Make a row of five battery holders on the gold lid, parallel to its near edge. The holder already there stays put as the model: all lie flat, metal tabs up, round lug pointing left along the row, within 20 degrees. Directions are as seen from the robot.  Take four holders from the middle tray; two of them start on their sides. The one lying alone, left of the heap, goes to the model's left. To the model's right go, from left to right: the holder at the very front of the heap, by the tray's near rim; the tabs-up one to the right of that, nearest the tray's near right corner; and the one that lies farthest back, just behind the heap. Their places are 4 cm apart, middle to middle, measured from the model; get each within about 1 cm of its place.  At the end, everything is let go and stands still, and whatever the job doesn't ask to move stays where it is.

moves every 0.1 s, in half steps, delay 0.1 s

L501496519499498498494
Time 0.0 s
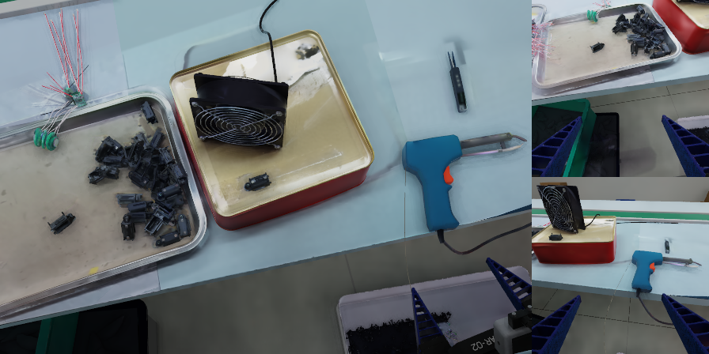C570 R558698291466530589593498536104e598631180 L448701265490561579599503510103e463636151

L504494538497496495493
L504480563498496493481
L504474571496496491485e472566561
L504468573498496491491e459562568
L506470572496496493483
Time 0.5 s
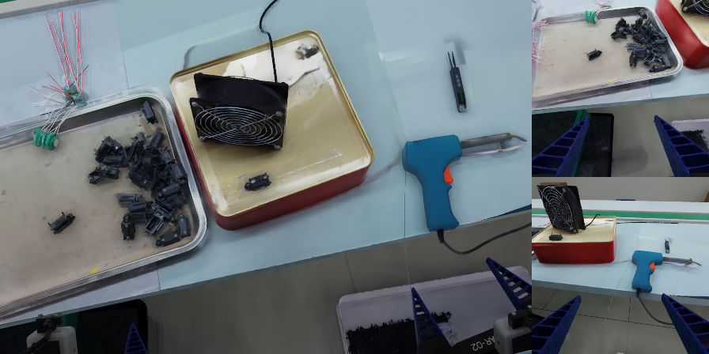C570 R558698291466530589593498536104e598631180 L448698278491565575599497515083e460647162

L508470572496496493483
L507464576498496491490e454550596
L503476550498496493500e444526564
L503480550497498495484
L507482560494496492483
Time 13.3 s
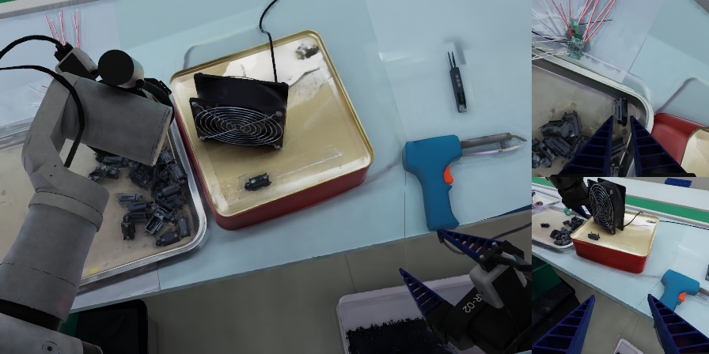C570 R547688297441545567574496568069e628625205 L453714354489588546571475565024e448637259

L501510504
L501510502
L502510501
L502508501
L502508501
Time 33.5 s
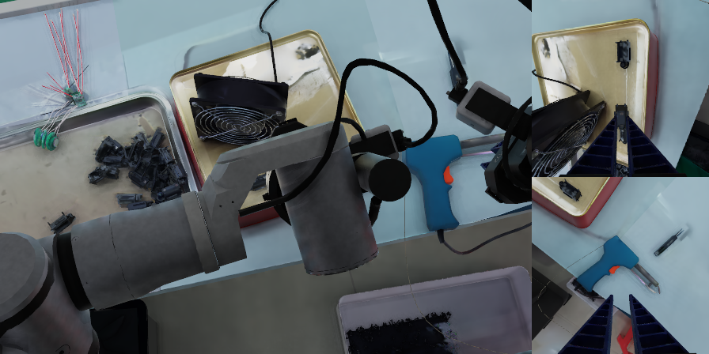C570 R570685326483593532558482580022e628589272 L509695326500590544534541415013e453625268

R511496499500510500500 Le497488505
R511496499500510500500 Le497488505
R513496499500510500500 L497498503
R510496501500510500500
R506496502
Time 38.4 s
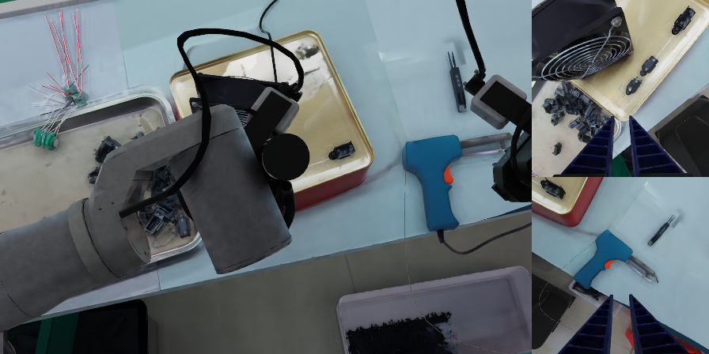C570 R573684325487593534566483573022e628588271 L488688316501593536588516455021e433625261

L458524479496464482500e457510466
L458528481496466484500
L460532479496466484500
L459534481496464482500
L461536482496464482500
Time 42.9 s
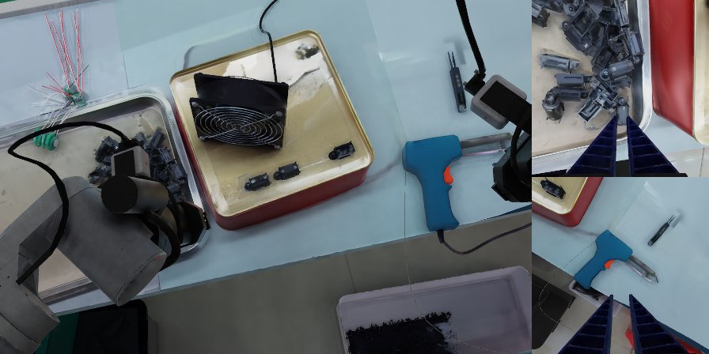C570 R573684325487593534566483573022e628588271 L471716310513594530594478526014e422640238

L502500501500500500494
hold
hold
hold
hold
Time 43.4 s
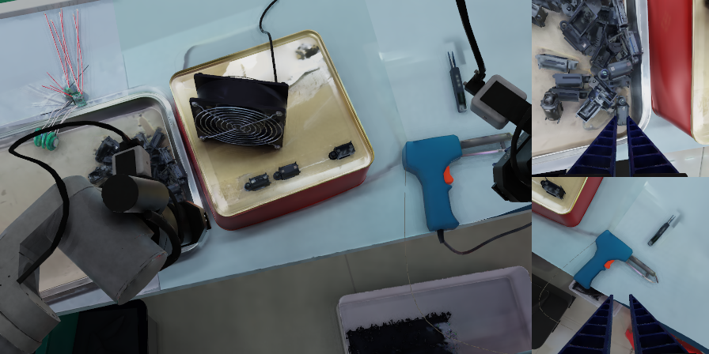C570 R573684325487593534566483573022e628588271 L471716310514594531594478526014e422640239

hold
L501482502
L504462507
L506440516502488501490
L508432519502474501490
L517432521502468499490
L525434523502466499490
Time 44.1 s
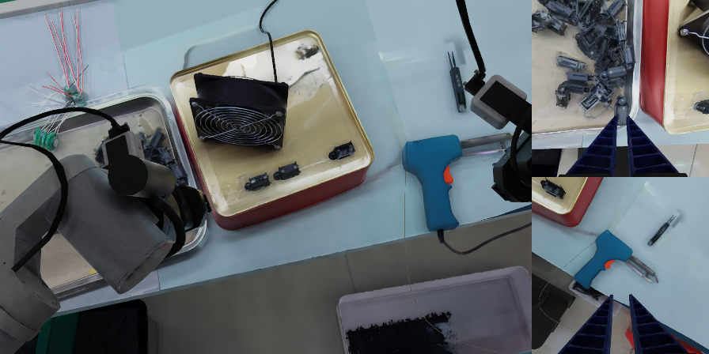C570 R573684325487593534566483573022e628588271 L472704312508595531589479541014e424638243

L532442527502464499490
L539446531502464499490
L549466534502464501490
L547482533502466501490
L532496519500480500490
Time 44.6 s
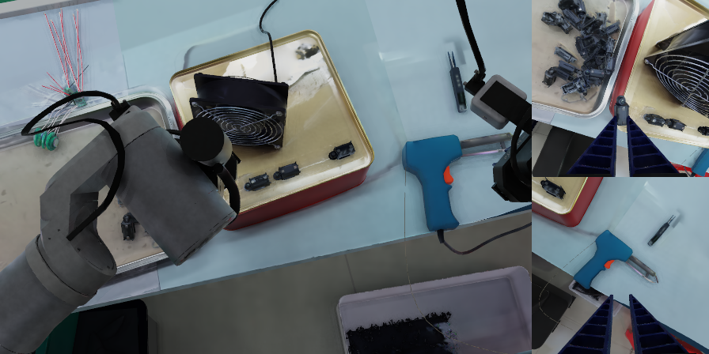C570 R573684325487593534566483573022e628588271 L481693319498594533572478566014e434637252

L517512513499484502490
L512524509499482502490
L515526504500484500490e517496513
L509518504500486500490e507490512
L503514505
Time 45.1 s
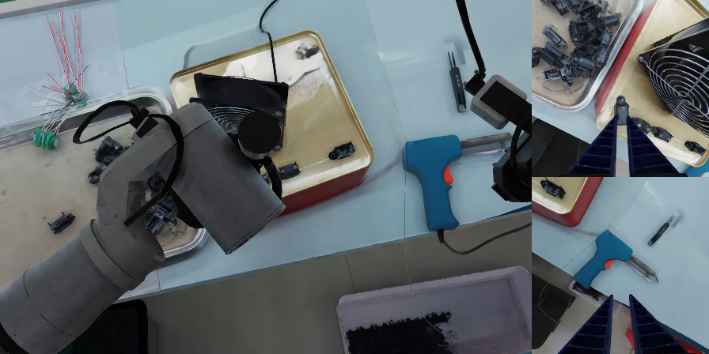C570 R573684325487593534566483573022e628588271 L486697322492594532560478577014e441638256

L501514502
L500514500
L500514500
L500512500
L500512500e493494502
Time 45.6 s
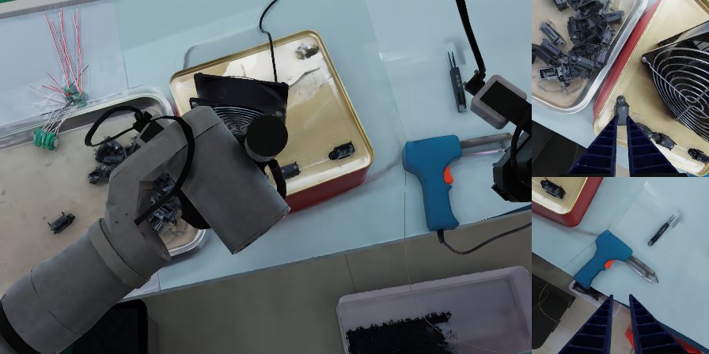C570 R573684325487593534566483573022e628588271 L486700322492594532559478577014e442638257

L501512498e491492502
L496508501
L498504501500500500514
L498502501500500500508
L500500500500500500505
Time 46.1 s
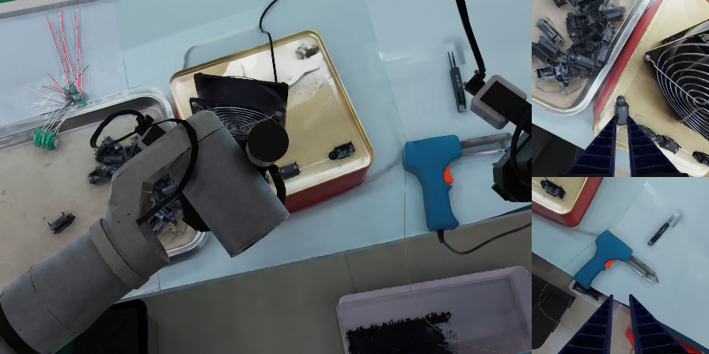C570 R573684325487593534566483573022e628588271 L486702322492594532560479577019e441637257

hold
hold
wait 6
R480502499 L500482500
R461502498 L500464500
R437500496 L483456502499502498505
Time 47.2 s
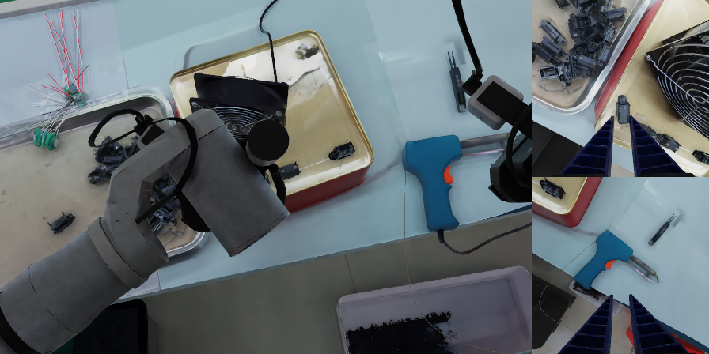C570 R570685325488593533566483573022e626591273 L486699322492594532560479577022e440636257

R428498498501498502500 L464458497494506498505
R428500498 L455464497494506500500
R432498499 L453478496492506498508
R428498498499498502500 L440492491490506497508e451472491
R424498499 L430498490490504499505e448470486
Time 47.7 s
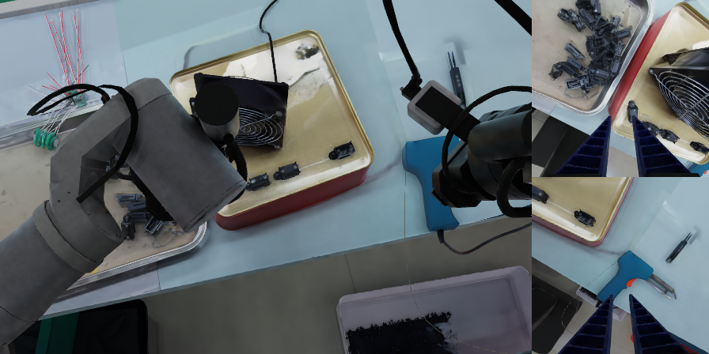C570 R553685324486593533566484573022e618599282 L475692320495597525564483575032e433631257

R452500500 L453498496
R453500498e468530521 L458504495496504499507
R441502497 L446508492492508498507
R420500496499500504500 L428512490490506499500
R454498502 L456506495494502498500
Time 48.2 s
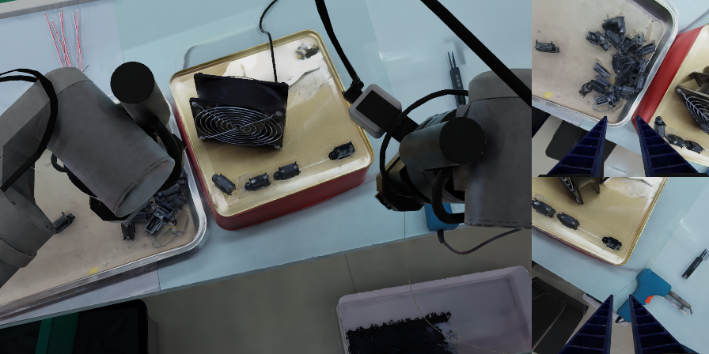C570 R537685323485593533566485573022e607606290 L461693318497598519569489572039e424626253

R456502501 L454510492494502498507
R441504497 L447514490492506498507
R423502494 L428518490490504499500e476482488
R454500500 L458512495494502500500e486486496
R454502500499500502500 L456514495494502500500
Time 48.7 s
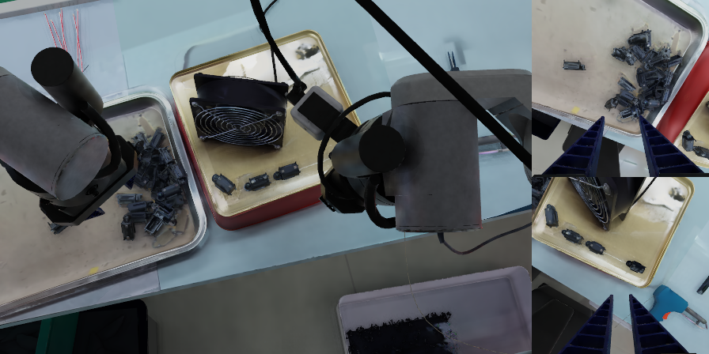C570 R523685322484593533566485574022e595611295 L448696316497599513571493570046e419624250

R440506499 L449520491492506500500
R425506495 L429526488490504499500
R455502499 L458518493492502498500
R457504499e458520501 L460522494494502500500
R442508499e444524500 L458530493492506498500
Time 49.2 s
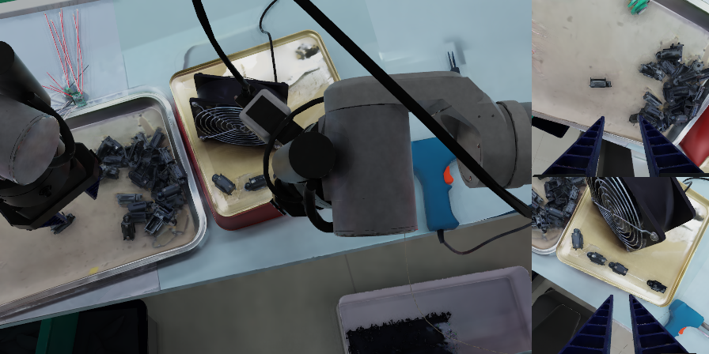C570 R510686322484593533567485573022e582614297 L436701314499600506575497566046e417623249

R423510492497498503500 L445538490490504499500
R454504500 L465524493494502500500
R458510501 L486522498496500499500
R452516500 L496524501496502499500
R450516495 L493526496
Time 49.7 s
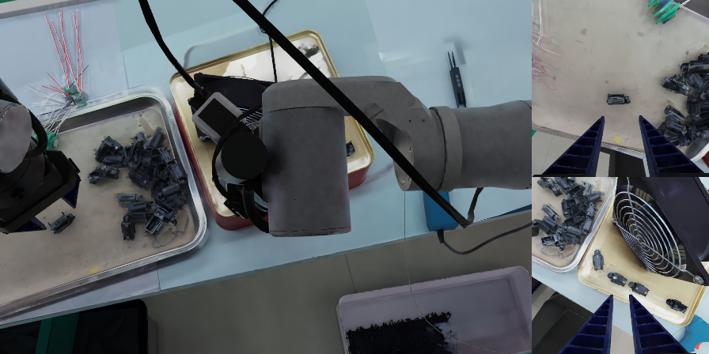C570 R496689320482593531566488574022e570617297 L429708312499600501577500564046e419624251

R463512501 L494520498
R471508501 L494518498498502499500
R481512501 L499512498
R489516501
R492518500
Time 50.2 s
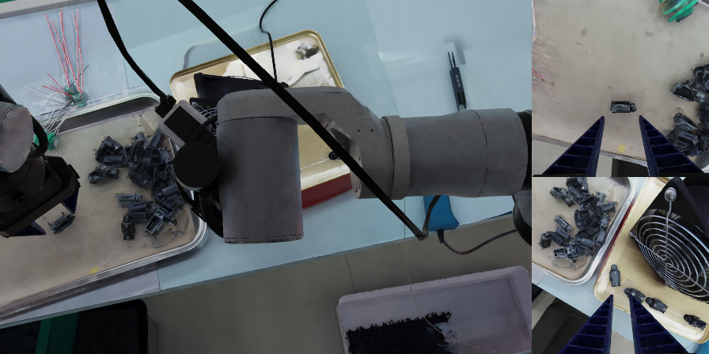C570 R489692320483593531566487574022e563619296 L427711312499600499577501564046e421625252

R494516498
R494514498
R496512499
R494512498
R494512498
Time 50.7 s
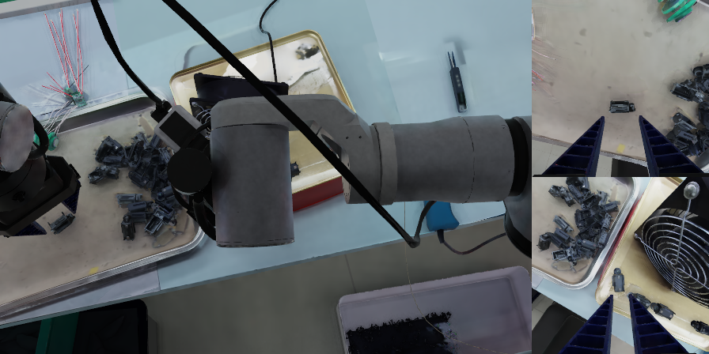C570 R488695320483593532566487574022e561620295 L428711312499600499577501564046e421625252

R496510499
R501506498
hold
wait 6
R498504501500496500500 L500504500
R498508501501492496500 L499508502
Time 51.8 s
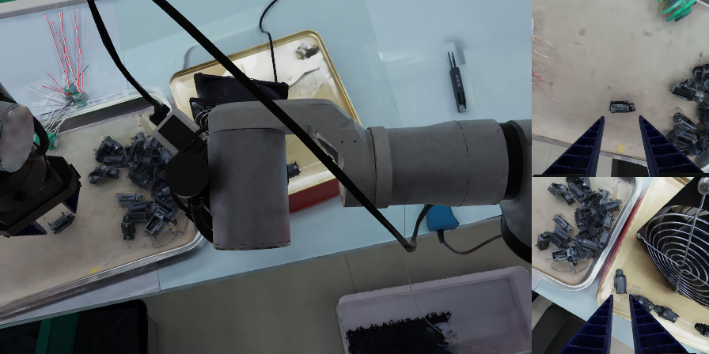C570 R487696320482593531565487575022e560621295 L428712312499600500577501564046e421625252

R499512502502490494500 L499510502500498500500
R499508502503490497500 L498508501
R499506504 L498510499
R499506504 L498512499
R499508504 L498512499
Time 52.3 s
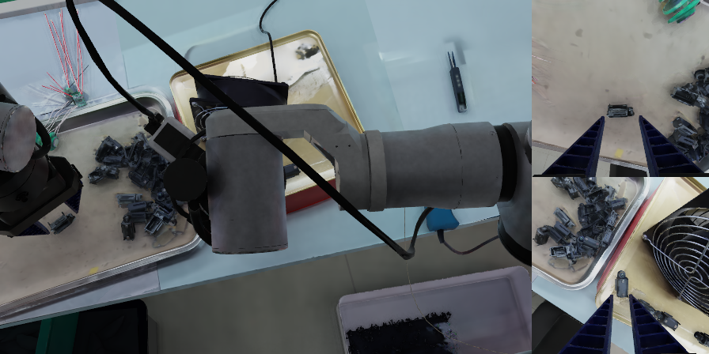C570 R487699320483593532560485578022e560621294 L428714313500600500577500564046e422626252

R499508504 L497510497
R499508504 L499510498
R499510504 L499512498
R499512504 L499514498
R499508504 L497510497
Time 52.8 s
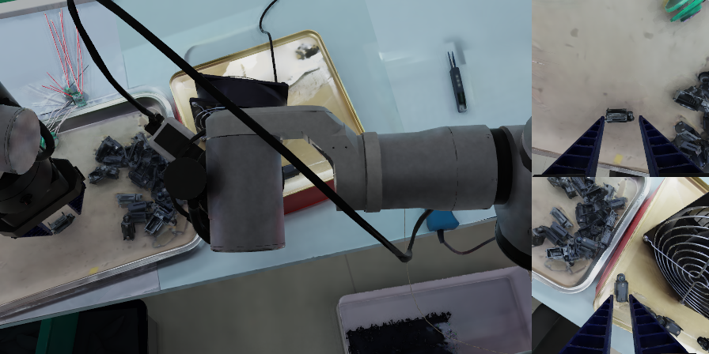C570 R487701321483593532560485578022e559622294 L428716313500600500577500564046e423627253

R499504502501500498486 L497506497500500500478
R500500500500500500486 L497502497500500500478
R500498500500500500492 L499500498499500502487
R499498502500500500495 L499500498499498502492
R499500502500500500495 L499500498498500499492
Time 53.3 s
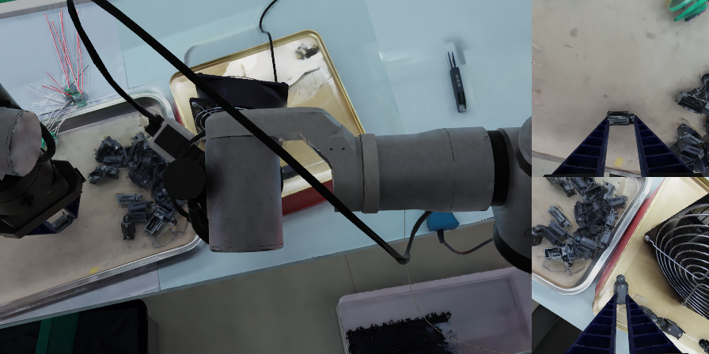C570 R487702321483593532560484578014e559622294 L428717313499600500576500565033e424627253

R500498500500500500495 L499500498498500499492
hold
hold
hold
hold
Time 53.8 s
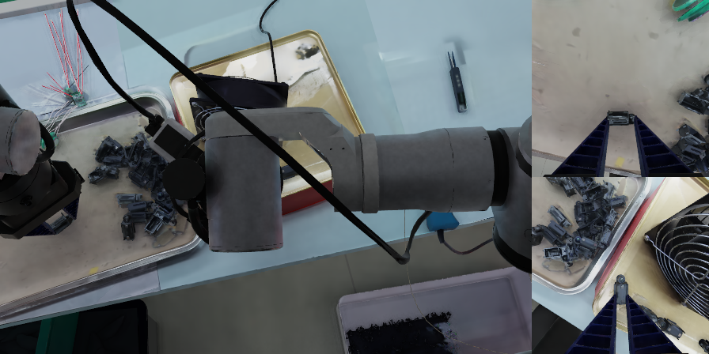C570 R487701321483593532560484578014e559622294 L428717312500600499576501565032e423626253

R499482502 L500480500
R500464500 L500460500
R505452495500488500490 L502452499498486499490
R511450488500476500490 L510456494494472500490
R529458493500468500490 L517464492492466500490
R539466494499464502490 L522466495492464500490
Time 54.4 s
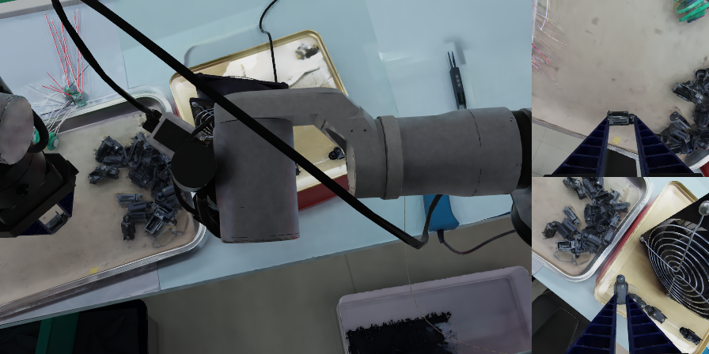C570 R489692320480594529551484585014e564618296 L429708311500600495567504575032e422624253

R547478502501464502490 L526472494490464499490
R549488502500464500490 L534474496490464499490
R552494507500464500490 L532476496490464499490
R551498511500464500490 L532478498490464499490
R552504514500466500490 L533480500490462499490
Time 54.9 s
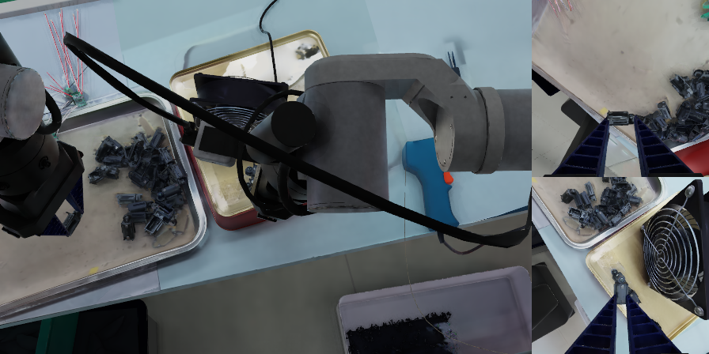C570 R502687321470593520516484597014e583612297 L437701309503599485535513593032e425622256

R552506516499466502490e559498487 L535480499490462499490
R551512518500466500490e554502485 L535480499490464499490
R549516519498466499490 L535482499490464499490e511482515
R543522524498466499490 L535484501490462499490e510480517
R543528532500468500490 L527484501489462503490
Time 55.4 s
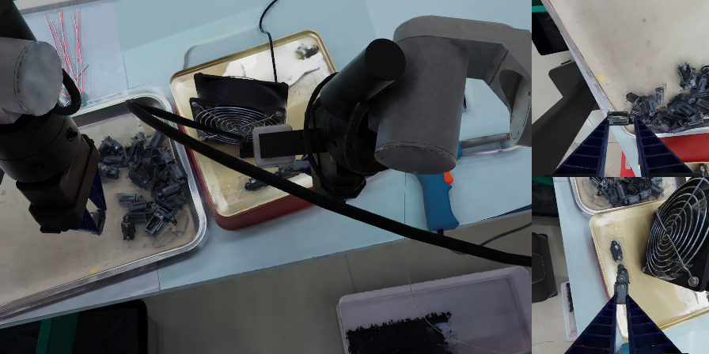C570 R514690326465593509482484597014e594611295 L446697308510597478501522597032e428620260

R530538528500470500490 L533486500489464501490
R518540525500476500490 L534486503490466499490
R507528512498486499490 L520490501494478498490
R505522503 L520492503494480498490
R502522499 L522492502494476500490e500486506
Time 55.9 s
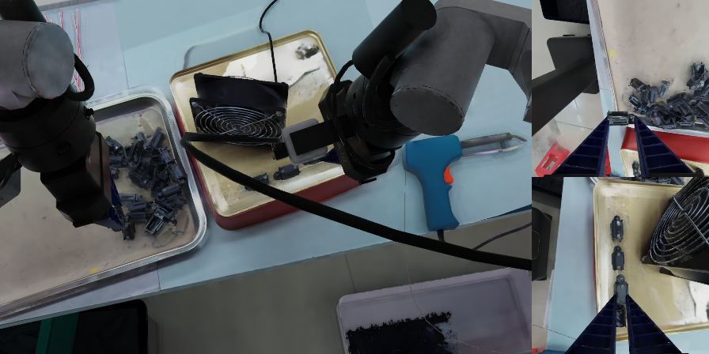C570 R518696331464593502465484592014e595613294 L453694308516595473476530592032e431619262

R503522497 L524490502494476500490e498482506
R504514499 L504494501498488501490
R502510499 L506496502498490499490
R502510499 L508496502496488501490
R502510499 L512496501496488499490
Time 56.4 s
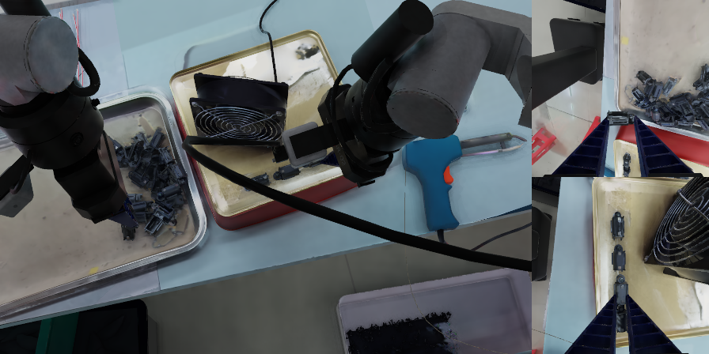C570 R518699331464593502465484592014e594614294 L457693308520594472463534586032e431617263

R502508499 L512496501498488499490
R502508499 L510496503498490499490
R502508499 L512496503498490499490e497484503
R502508499 L510496503498490499490e497482505
R502508499500500500514 L496498501
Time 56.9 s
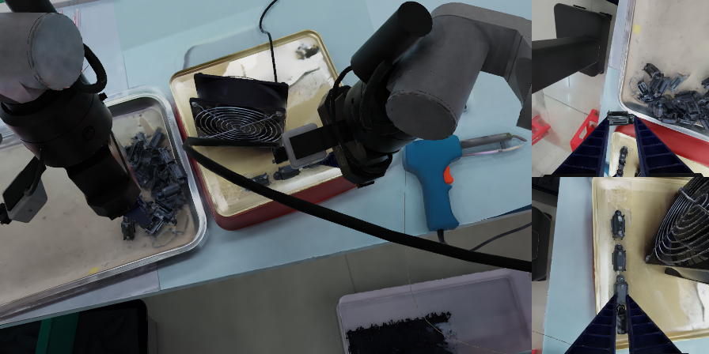C570 R518700331464593502465484592014e594615294 L460692308523593472455536582032e431616264

R502506499500500500508
R503504497500500500506
R502504499
R502504499
hold
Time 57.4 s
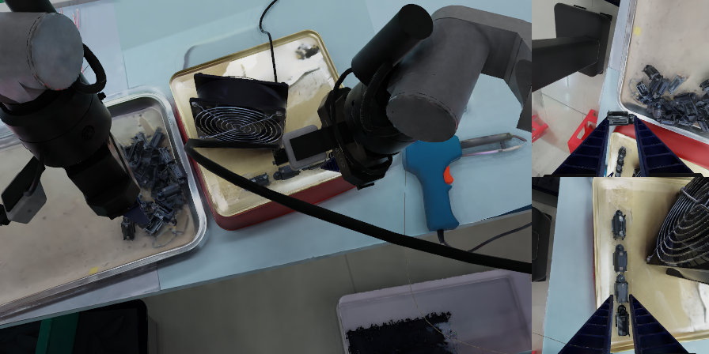C570 R518701330464593502465484592022e595614294 L460692308523593472454536581032e432615264

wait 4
R500482500 L512496503494486500490
R500464500 L524492504485470500490
R496454501516496502500 L530488506484464500490
R492456498530492504500 L530488506485462500490
R491466481534488505500 L530488506485464500490
R490472475533488507500 L530488506484466500490
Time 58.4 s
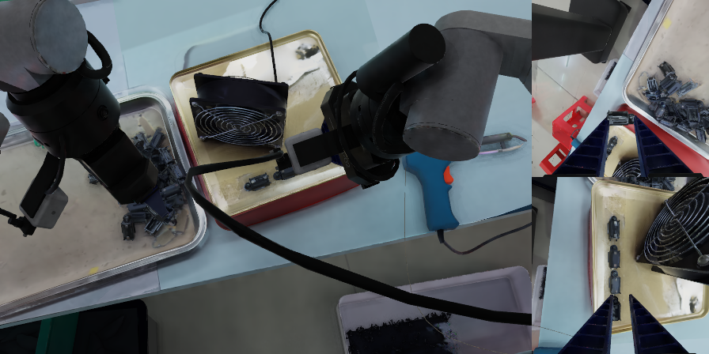C570 R518692331462592515463471588022e600611293 L466689309530590468434544561032e435614266

R488476468531486506500 L529486508484464500490
R486480465532488504500 L529486508484464500490
R486482465534488505500 L530486506485464500490
R487484463534488505500 L531486506485464500490e498490501
R487486463532490504500 L530488506485466500490e498490501
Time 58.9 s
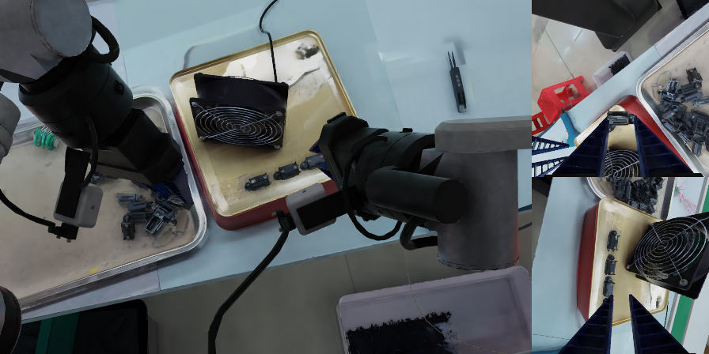C570 R515686325455579541457440567022e607615287 L475685311543584468418551525032e439614268

R485488463531490506500 L521492506484466504490
R483490462531488506500e511554466 L528494505483464502490
R485494463532490504500 L532498504484464500490
R484494465532490504500 L534500505486464498490
R484494465531490506500 L532498504486466498490
